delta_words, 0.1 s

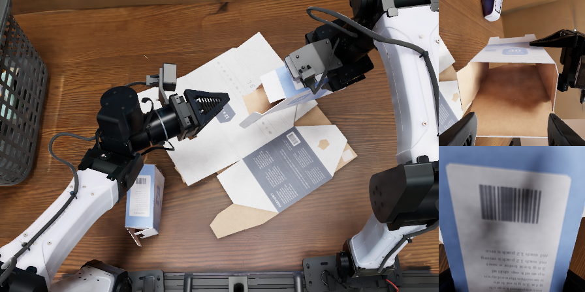R 146 622 365, -26 95 14, -40 -24 88, 61. L -45 621 301, 88 19 44, 27 -95 -14, 51. Camera 870, -7 94 33, 100 7 0

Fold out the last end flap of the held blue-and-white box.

R right 3 tipaway 0 close 38 L left 3 up 1 tipaway 0 close 1
